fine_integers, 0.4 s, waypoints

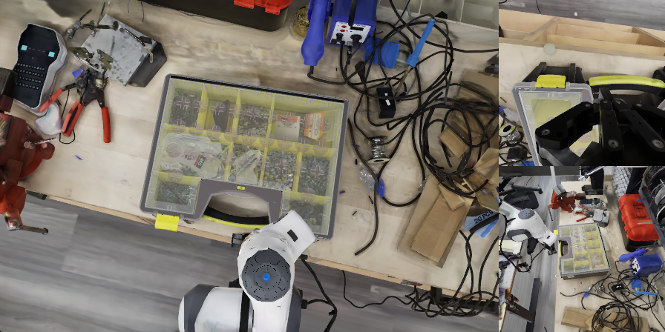R 444 77 153, 22 3 -97, -11 99 1, 0. Camera 359 89 1247, 20 5 -98, 23 -97 0
44397,7672,15325,-1595,29129,301,33

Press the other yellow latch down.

40789,26347,15203,-1273,29300,144,9
